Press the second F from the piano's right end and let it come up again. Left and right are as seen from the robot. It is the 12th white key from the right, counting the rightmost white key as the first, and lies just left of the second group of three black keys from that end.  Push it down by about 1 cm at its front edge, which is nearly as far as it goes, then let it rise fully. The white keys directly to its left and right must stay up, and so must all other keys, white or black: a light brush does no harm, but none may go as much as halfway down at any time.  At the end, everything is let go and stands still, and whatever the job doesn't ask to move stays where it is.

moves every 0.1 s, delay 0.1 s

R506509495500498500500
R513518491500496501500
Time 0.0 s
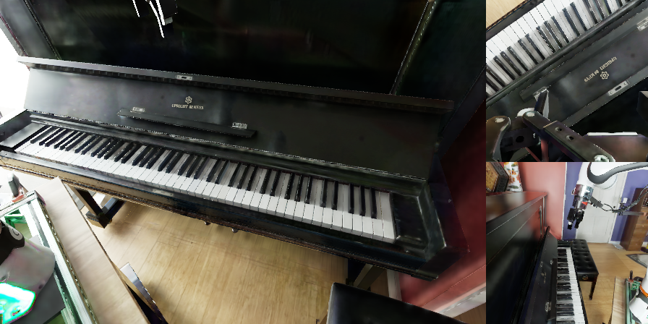C545 R455539380495598521437481575089e365466291

R521528485500494501500
R528535482500493501500
R531538481500492501500
R525530486500493500500
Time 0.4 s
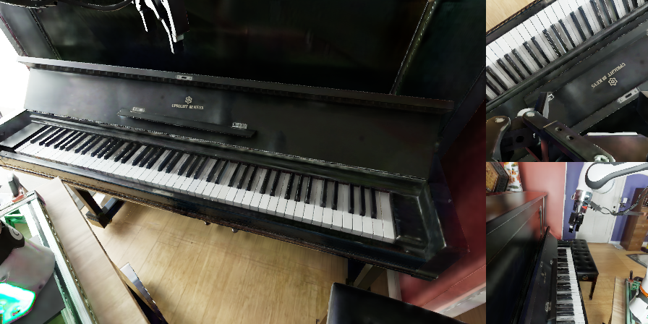C545 R460548375491598520433480572089e369465293

R525529487500493500500
R526530487500493499500
R528533484501492500500
R524528486501493500500
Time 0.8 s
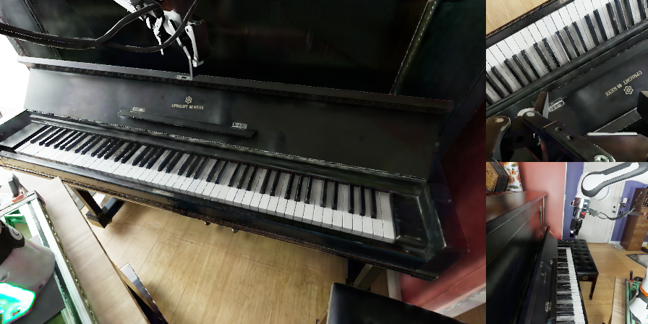C545 R466557371489598518429480567089e374465296

R525530486501493500500
R526531487501493500500
R528534486501492500500
R524527489502494500500
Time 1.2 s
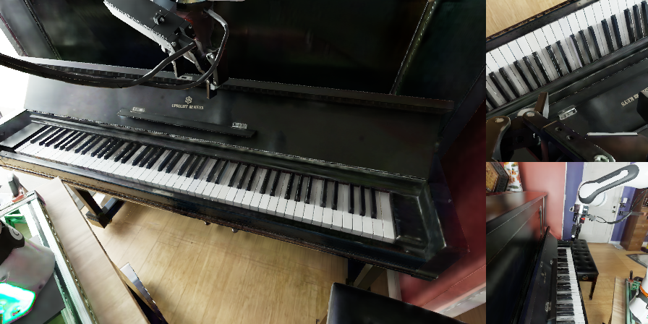C545 R472567366487598516425480562089e380465300

R525529489502494500500
R527530488501493500500
R530533487501492500500
R527526490501494500500
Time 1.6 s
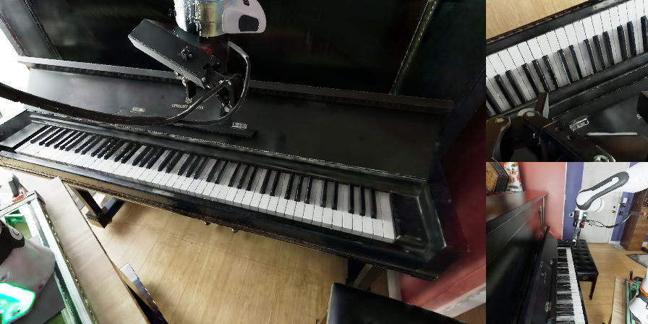C545 R477576362485598515421479558089e386466305

R529528490501494500500
R530530489501493500500
R532534488501492501500
R528528490501494500500
